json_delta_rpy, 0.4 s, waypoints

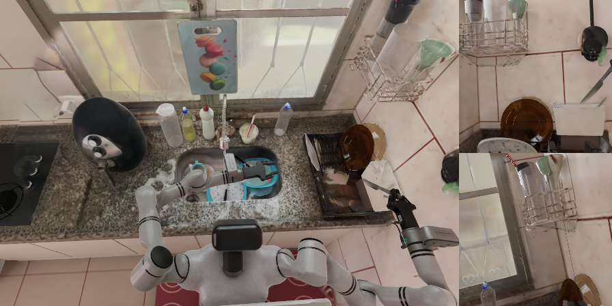R 197 -567 359, 99 -9 -13, -11 -98 -17, 8. L 381 -190 226, 17 -99 0, -99 -16 -4, 40. Camera -108 20 1150, 53 -3 -85, -5 -100 0

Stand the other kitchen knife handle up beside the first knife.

{"right": {"position": {"x": -19.7, "y": -69.0, "z": -3.4}, "rotation": {"roll": 1.0, "pitch": 5.6, "yaw": -8.0}, "grip": 0.00}, "left": {"position": {"x": -7.4, "y": 9.3, "z": 0.8}, "rotation": {"roll": -0.1, "pitch": 1.6, "yaw": -1.0}, "grip": 0.63}}
